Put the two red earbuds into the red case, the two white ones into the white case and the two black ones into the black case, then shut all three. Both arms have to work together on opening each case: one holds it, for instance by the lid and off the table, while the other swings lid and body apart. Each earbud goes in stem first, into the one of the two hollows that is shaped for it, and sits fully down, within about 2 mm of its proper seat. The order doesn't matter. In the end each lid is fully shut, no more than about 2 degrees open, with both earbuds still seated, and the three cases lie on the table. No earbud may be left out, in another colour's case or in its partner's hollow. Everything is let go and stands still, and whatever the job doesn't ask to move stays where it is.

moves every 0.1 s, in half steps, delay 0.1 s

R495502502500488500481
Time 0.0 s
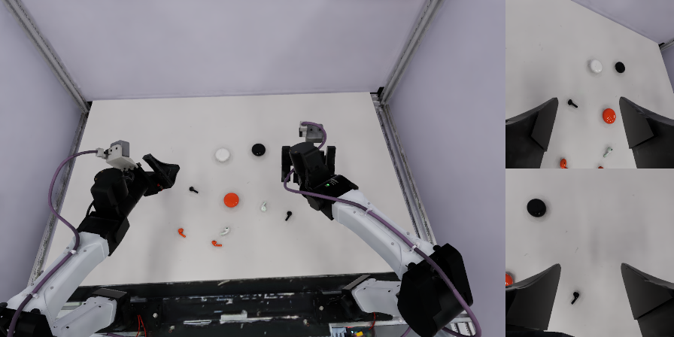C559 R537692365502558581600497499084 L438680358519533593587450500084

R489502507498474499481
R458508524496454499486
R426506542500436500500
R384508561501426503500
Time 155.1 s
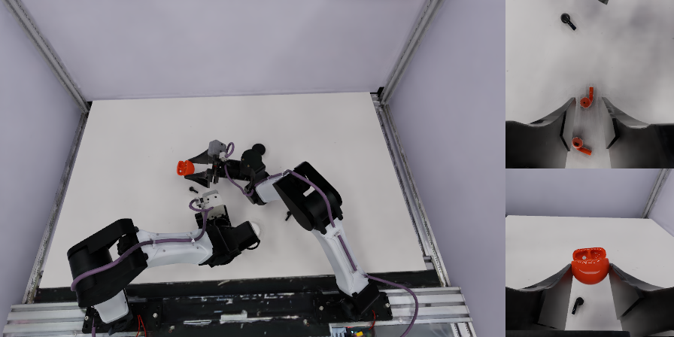C559 R445700368401487502503490599049 L471719336466550580593504537035

L495530496
L495532496
L493530495
L491526495
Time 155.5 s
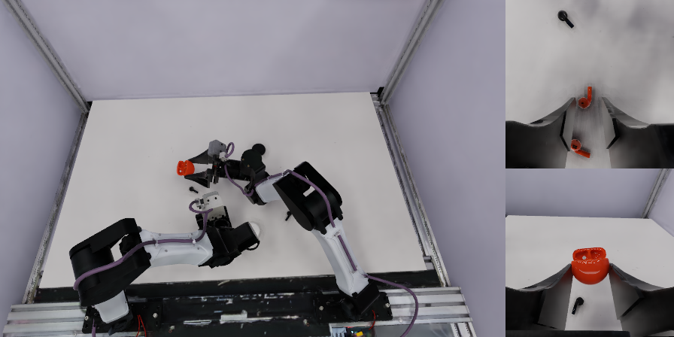C559 R445700368401487502503490599049 L472720336467550580593503536035

L491520495
L491518495
L492518493
L491518495
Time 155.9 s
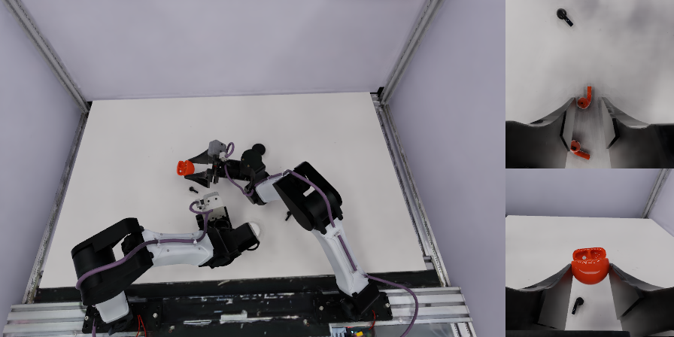C559 R445700368401487502503490599049 L472721336467550580593503536035

L494516494
L497512497
L501508498
L501506498
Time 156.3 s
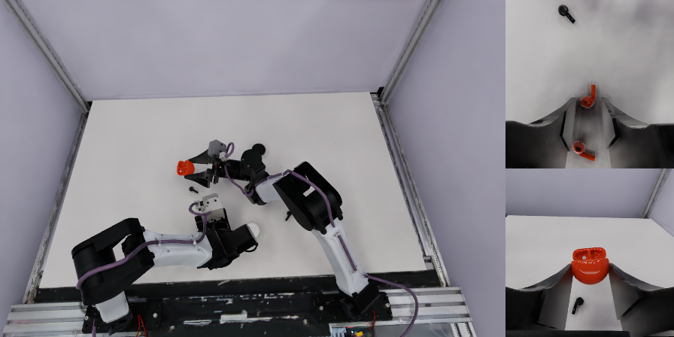C559 R445700368401487502503490599049 L471723336467550580593504535035

L501504498
L501504498
L499504497
L499504497
L501504498
L499504497
L501504498
L499502497
L499500497
L499500497498500499465
L499500497498500499465
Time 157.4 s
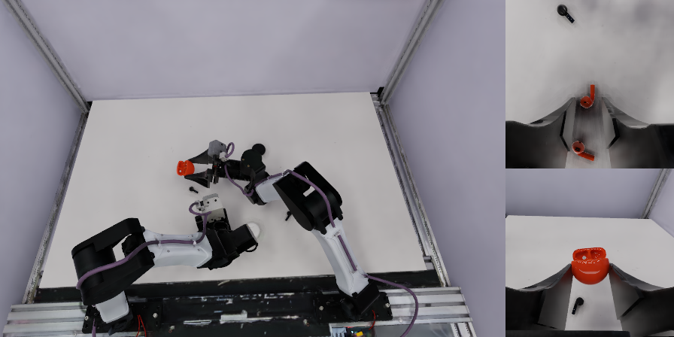C559 R445700368401487502503490599049 L471723336468550580594504535030

L497500497497500501477
L495500496497500501484
L494500498497500501484
L495500496497500501484
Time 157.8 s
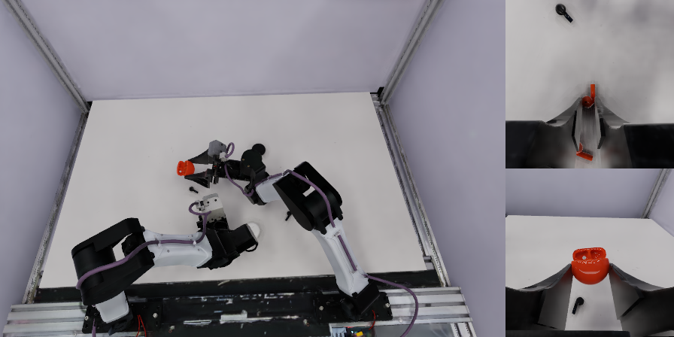C559 R445700368401487502503490599049 L471723336468551580594503535017

L497484497
L495468496
L494440498
L496410499
L484400499497490490490
L471402498496482480490
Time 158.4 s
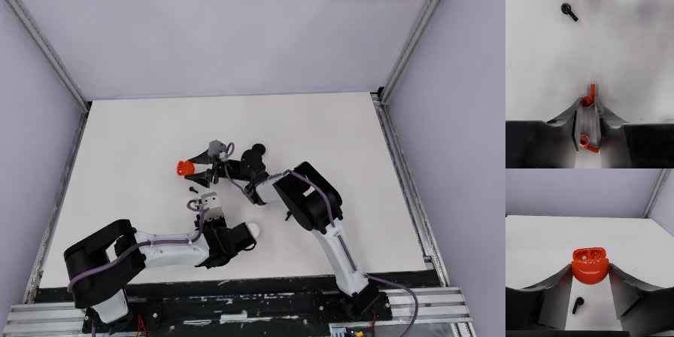C559 R445700368401487502503490599049 L470719334468554578594505534017

L431402497486468468490
L403400500479456457490
L392390513475452449490
L397384523472452446490
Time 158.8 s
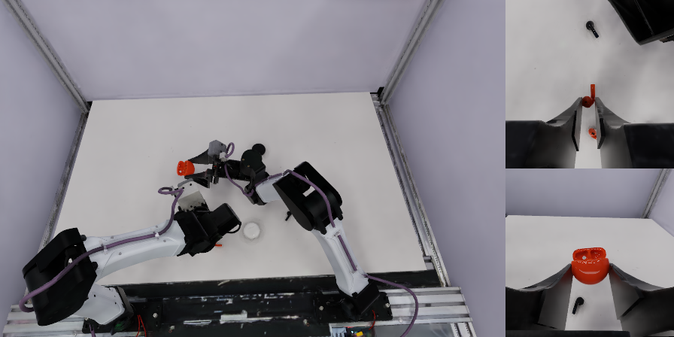C559 R445700368401487502503490599049 L459706337466565568587494549017

L411386537470456445490
L420394542468458446490
L434404549466462446490
L447410554464464445490
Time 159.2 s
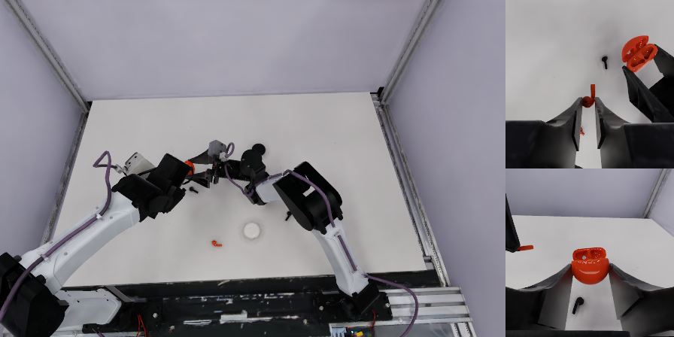C559 R445700368401487502503490599049 L441688347471582550563478574017

L473428558461466442490
L495440557459464441490
L531460551460462438490
L556470547460458438490
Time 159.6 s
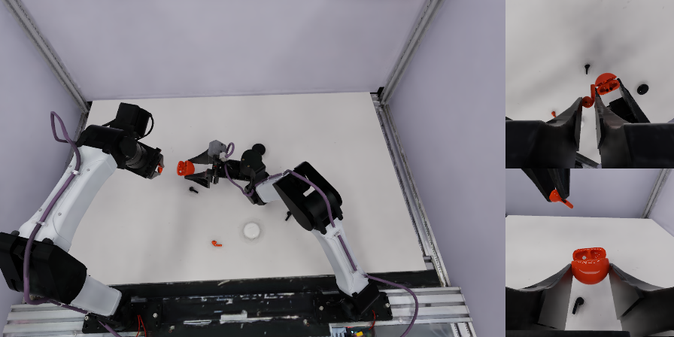C559 R445700368401487502503490599049 L432678363487594531538476589017

L577486529467460444490
L583494516470464453490
L570502499479474469490
L557502494489482482490
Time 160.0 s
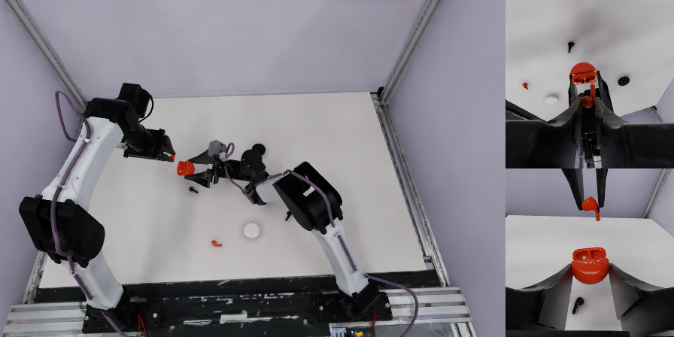C559 R445700368401487502503490599049 L438680371507599514516485598017

L546504495497490490490
L539508497499496496490
L528504499
L518498502
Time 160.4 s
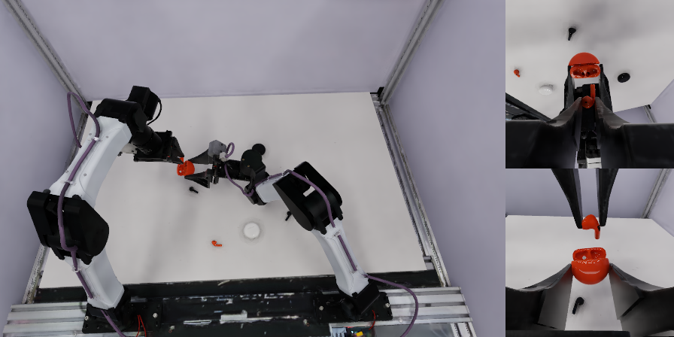C559 R445700368401487502503490599049 L443683370512599510511489599017

L514496503
L513496500
L513496498
L513496498
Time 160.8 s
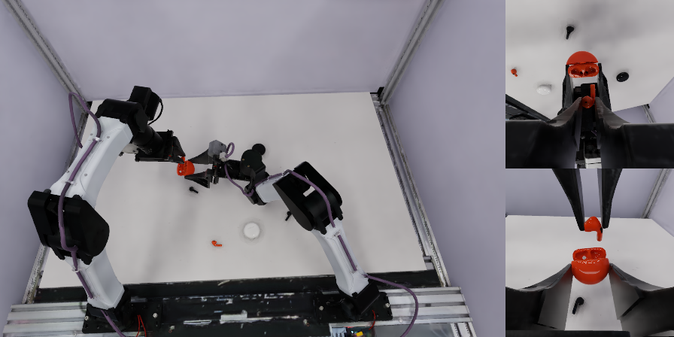C559 R445700368401487502503490599049 L444683371512599511510488599017

L511496499
L504496499
hold
L497498501
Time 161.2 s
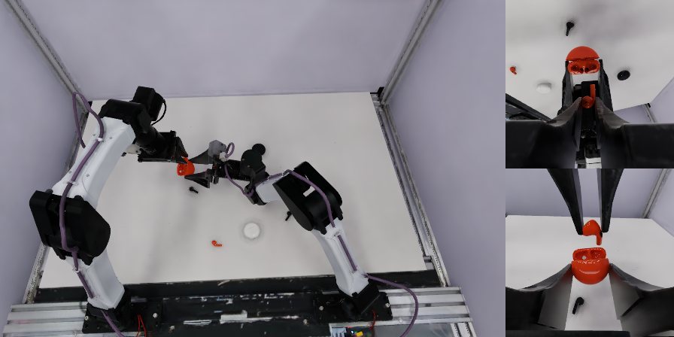C559 R445700368401487502503490599049 L446683370513599510510488599017

L497498501
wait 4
L511508499505496498509
L522516499510492495500
L522514499510492495500
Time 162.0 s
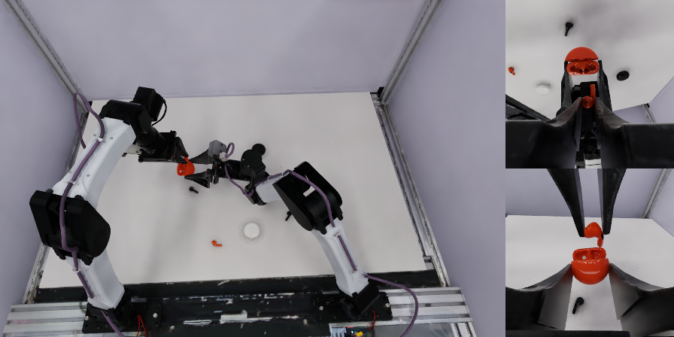C559 R445700368401487502503490599049 L446685370513599510509489599017

L521500507512494496500
L517488519514496496500
L513494517511496498500
L512502508507498498500
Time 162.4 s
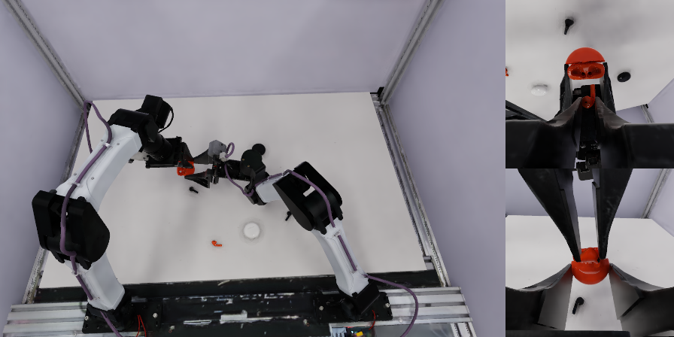C559 R445700368401487502503490599049 L449688370514598512507486599017

L509500505506498500500
L502502507
L497504508
L493506508
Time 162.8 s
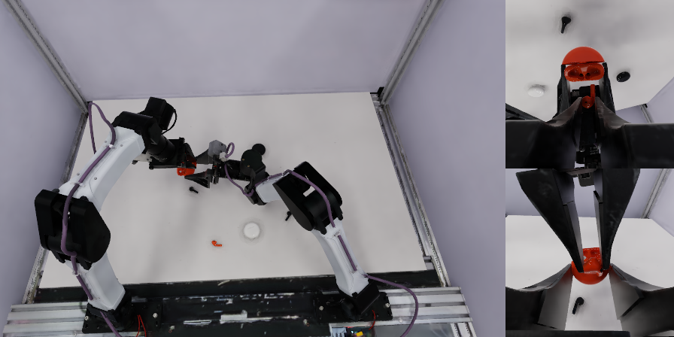C559 R445700368401487502503490599049 L451690370515598513507485599017

L494502506
L494496506
L494494506
L494494504
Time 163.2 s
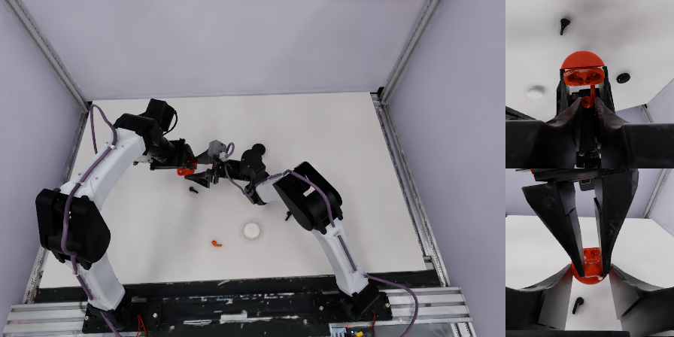C559 R445700368401487502503490599049 L451691371515598514507485599017

L492494504
L492494504
L495494502
L497494501
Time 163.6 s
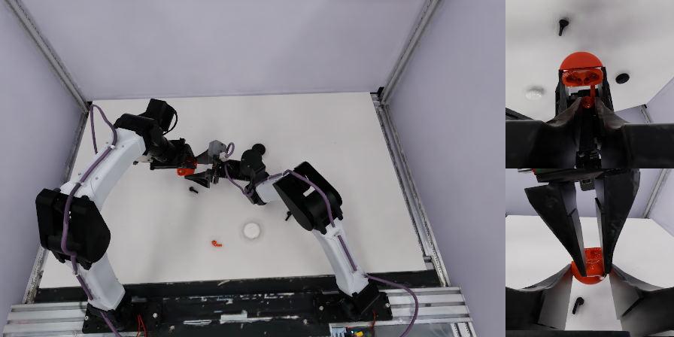C559 R445700368401487502503490599049 L451691371514598515506484599017

L500494500
L500494500
L500496500
hold
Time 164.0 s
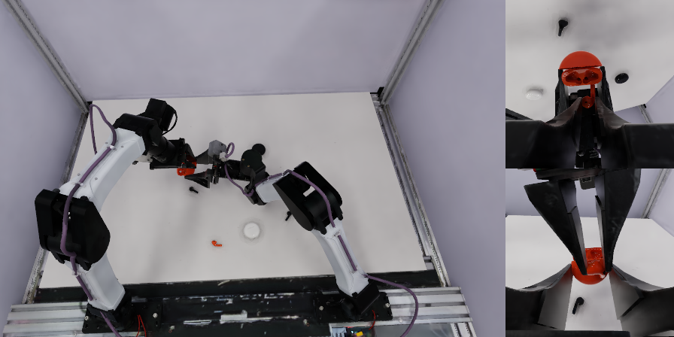C559 R445700368401487502503490599049 L451691371514598515506484598017

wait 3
L495508496
L491516495
L483516494
L477512498
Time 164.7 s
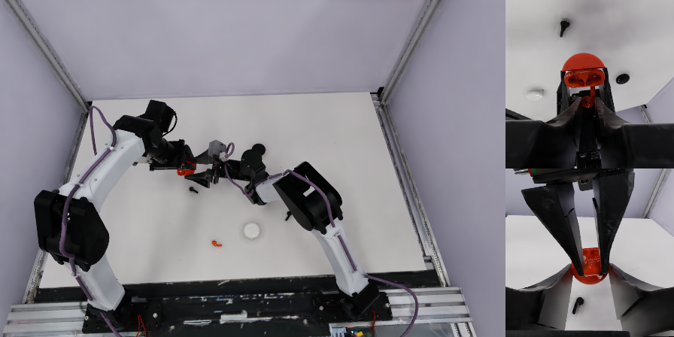C559 R445700368401487502503490599049 L450692370514598515506484599017

L479504505
L477504507
L478504507
L478504507
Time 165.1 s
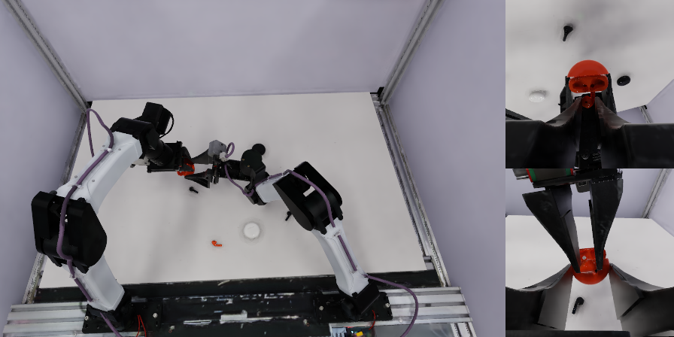C559 R445700368401487502503490599049 L449693370514598515507484598017

L476502509
L473502512
L479498512
L484498509
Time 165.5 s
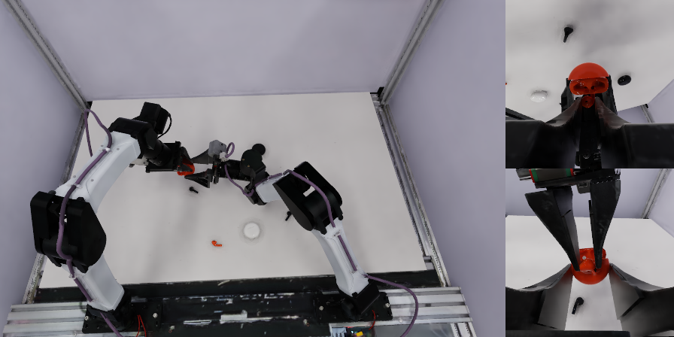C559 R446700368401487502503490599049 L448693370515598515508484598017

L486498510
L488498511
L488498511
L488498511
L488498511
L488498511
L489498509
L489496509
L489498509
L491498507
L493500508
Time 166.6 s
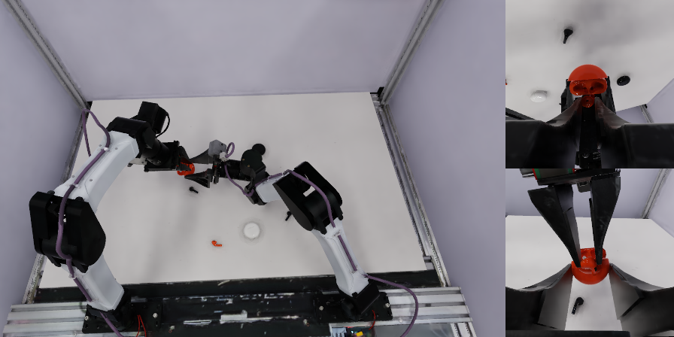C559 R446700369401487502504490599049 L446692370515598515507484598017

L498502506
L506504500
L517506493
L520506492497504497500
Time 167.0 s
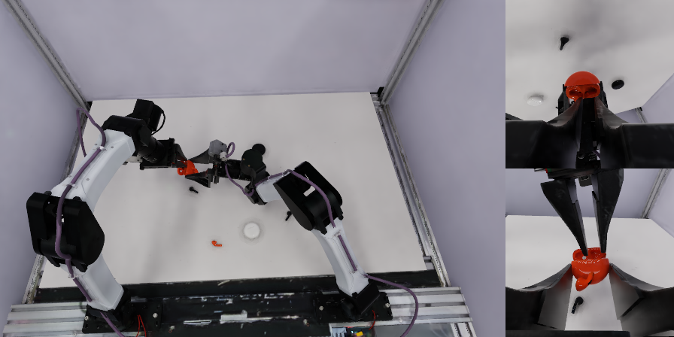C559 R446700369401487502503490599049 L443691372513598517505482598016

L515506493497504497500
L513506494
L513506494
L510506495
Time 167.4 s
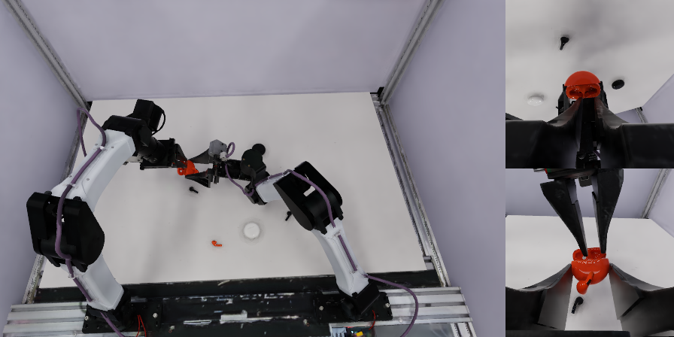C559 R446700369401487502503490599049 L444691372513598517505482598016

L508504496
L505502498
hold
hold
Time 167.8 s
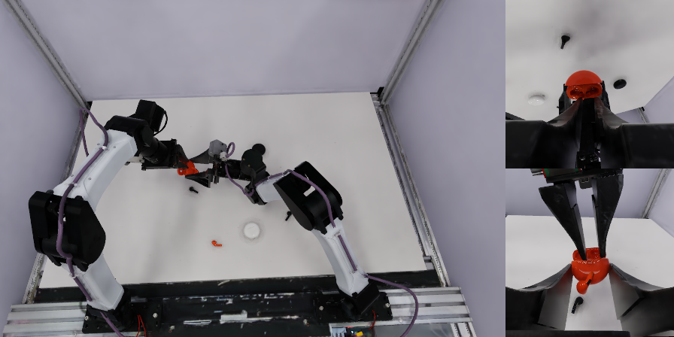C559 R446700369401487502503490599049 L445692372513598516506483598016

hold
hold
hold
L501494498500500500490
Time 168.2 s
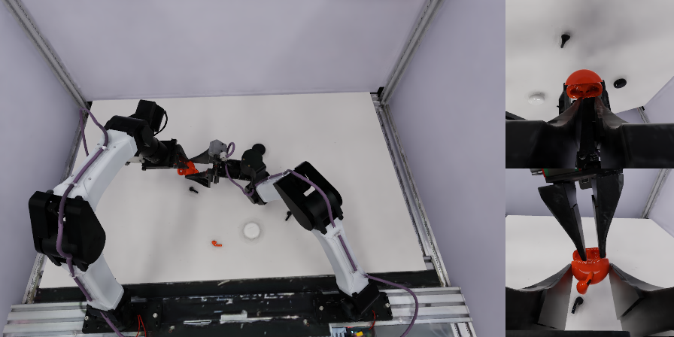C559 R446700369401487502503490599049 L445692371514598516506483598016

L501488496499498502490
L489478488499496496489
L474470483501492490500
L462466474501490485500
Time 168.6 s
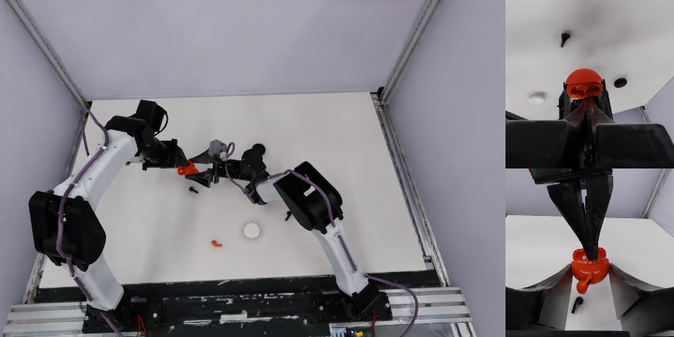C559 R446700369401487502503490599049 L445692371514598516506483598000

L454464467502488482500
L454464469504488482500
L464474477505492485500
L474484483506494487500
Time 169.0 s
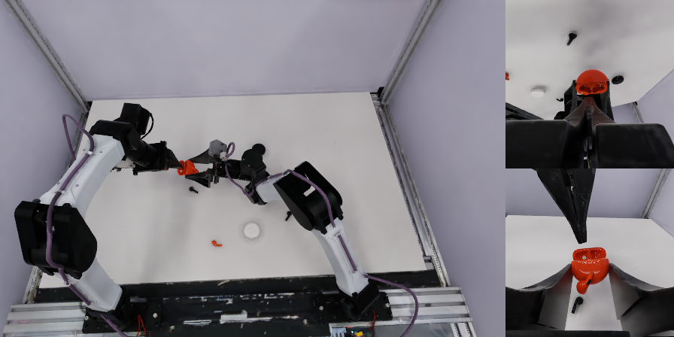C559 R446700369401487502503490599049 L440689368520597516499484599000

L479494486506496489500
L479496488506496489500
L477490492508496490500
L480490495509498493500
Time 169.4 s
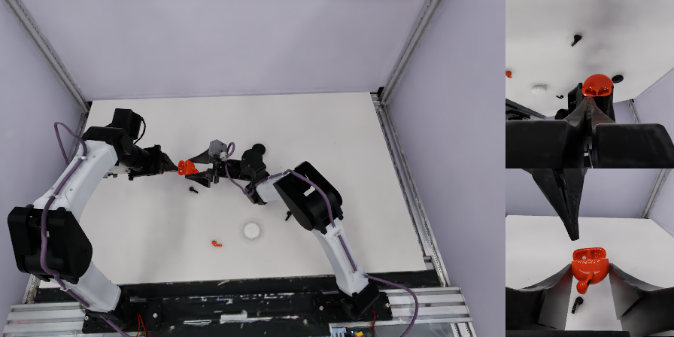C559 R446700369401487502503490599049 L437691366525596516496485599000

L484492499508500494500
L490490499508500496500
L490488499507500498500
L491488497
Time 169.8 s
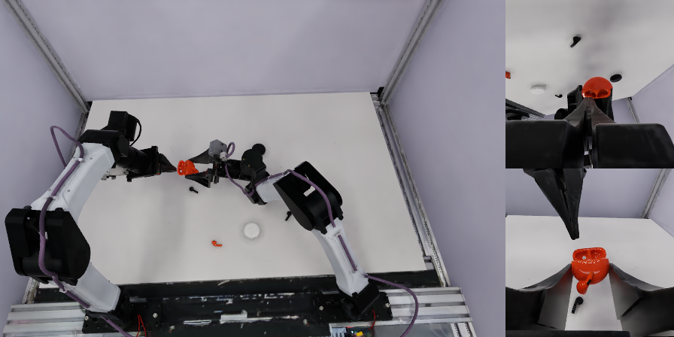C559 R446700369401487502503490599049 L436692366527595517495484599000

L489488494
L489490494
L489488494
L491488495
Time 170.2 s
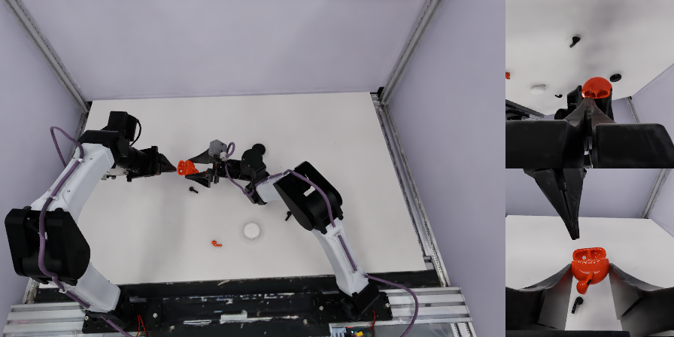C559 R446700369401487502503490599049 L436692366527595517495483598000

L494488498
L498494499
hold
L500506500
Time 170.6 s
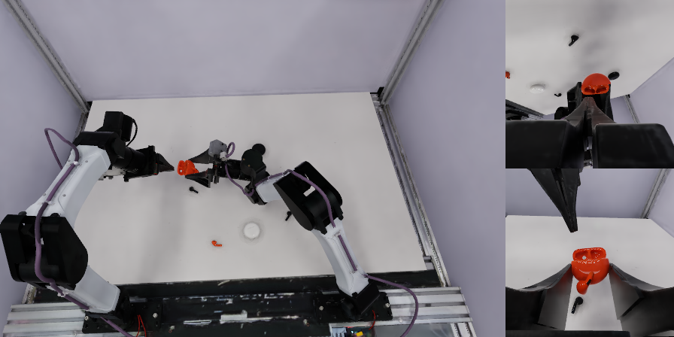C559 R446700369401487502503490599049 L435690365527594520495481598000

L500504500
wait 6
R503506497501500498490 L508506501498504499522
R506510496499502496490 L518508498496506501522
R514520490499506491490 L531514496492512499520
R522528486498508487490 L544520494487518500500
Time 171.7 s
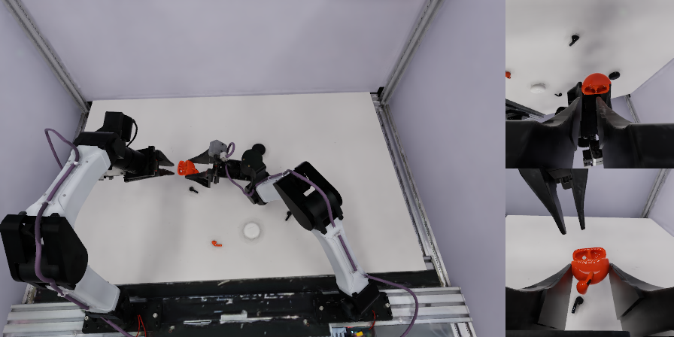C559 R446700368401488503504490599049 L435690365527594519495481598022

R529534483500512481490 L558524492483526500500
R532534481501514479490 L569522490481530500500
R536538481502516475490 L573518485481534500500
R536544481500516475490 L573518479479534499500
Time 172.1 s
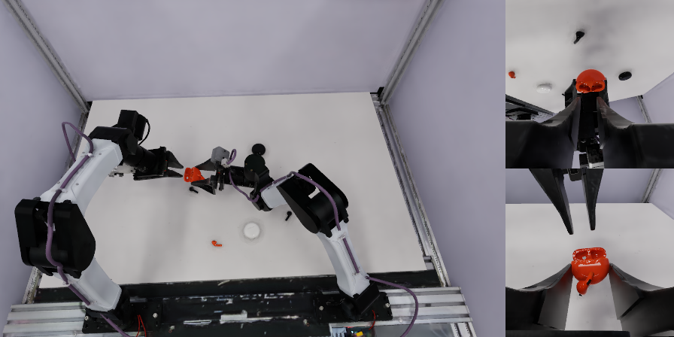C559 R451706365400496508508492599049 L442695366529595511505487599022

R536550481501516473490 L571516474478536501500
R538554481501516473490 L569516471478536501500
R538556481499514472490 L566514468480536502500
R539554480499514472490 L563514465480536502500
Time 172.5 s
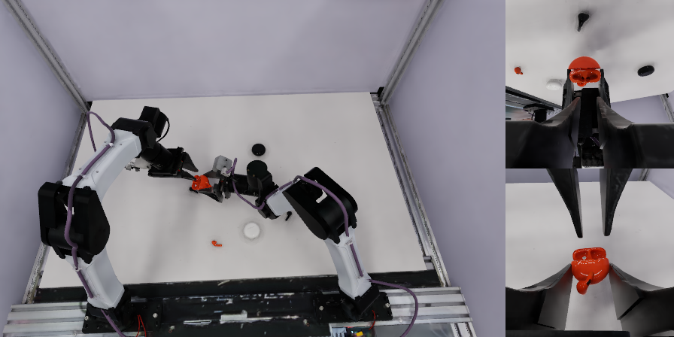C559 R456712362402509516515492599049 L452698366530595499521494598022

R536548483500514475490 L555510464482534502500
R534542482502512477490 L550508466483532500500
R526534486502508482490 L538504469485526501500
R520528490501506485490 L529502472487522502500
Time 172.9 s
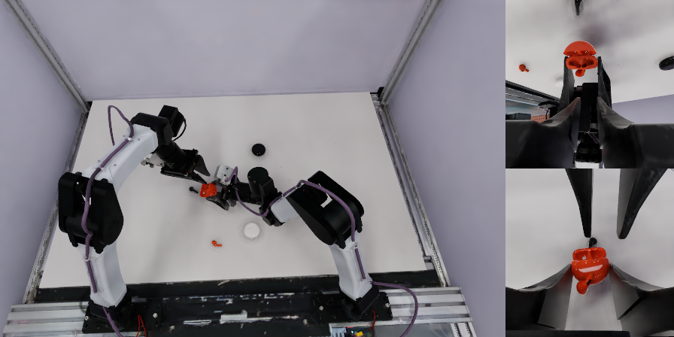C559 R462719359405521522521491597049 L461700364529595490536499593022

R513516494501504490490 L524518472489514502500
R508510496502500494490 L524528474490510503500
R504504495 L525538477491506501500
R504502495 L521542476491506501500
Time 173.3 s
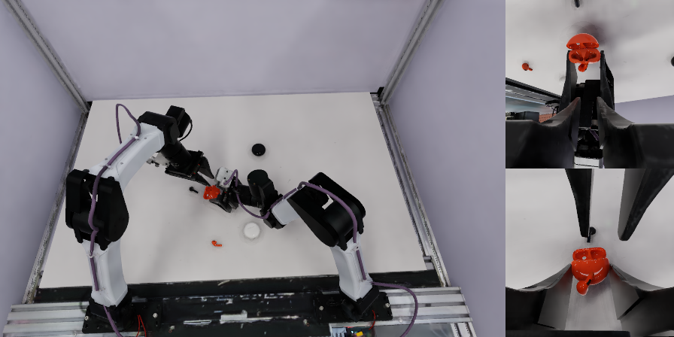C559 R464722359407525525524490597049 L464702363528595487541501591022

R504502495 L519542481491504501500
R502502494 L520536486493502502500
R502500494 L519534488495502502500
R502500494 L520532484493502502500
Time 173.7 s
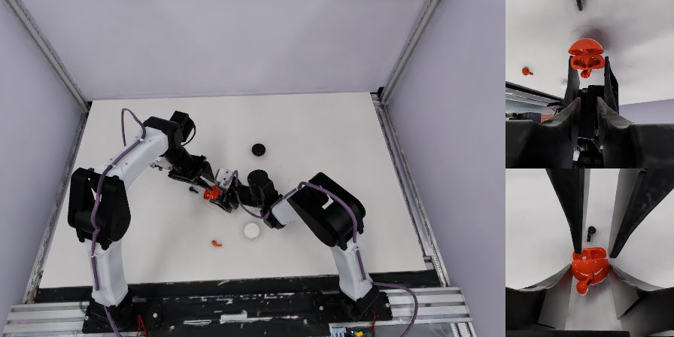C559 R464722359407526525523489597049 L465706362528595485542502591022

R501498496 L519532483493502502500
L518532485493500502500
L515530486493500502500
L513524486493500502500
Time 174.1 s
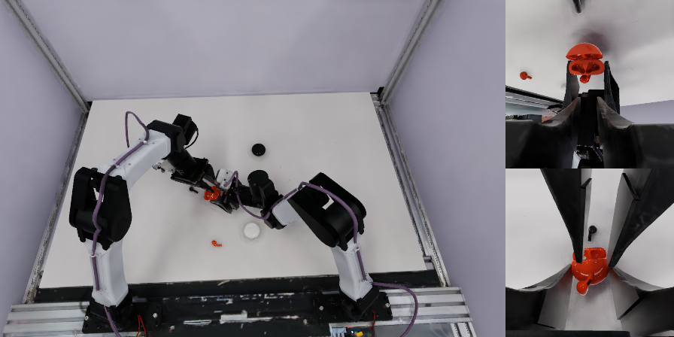C559 R464722358407526525523489597049 L466708361528595485543501590022

L513518488493500502500
L512516485492500504500
L512514485490500503500
L512514485490500503500
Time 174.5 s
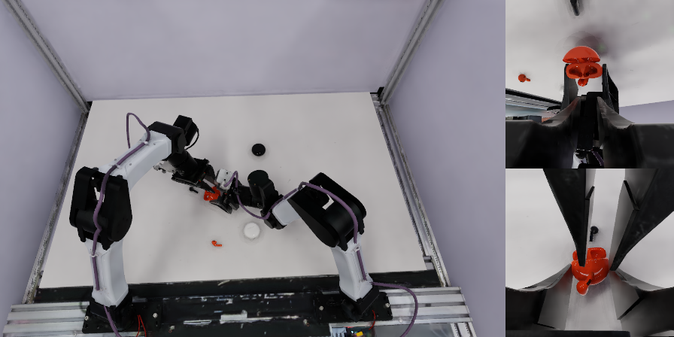C559 R464722358406525524522489597049 L466709361528595486543501590022

L509512486490500503500
L504506489493498502500
L500498494
L499494497
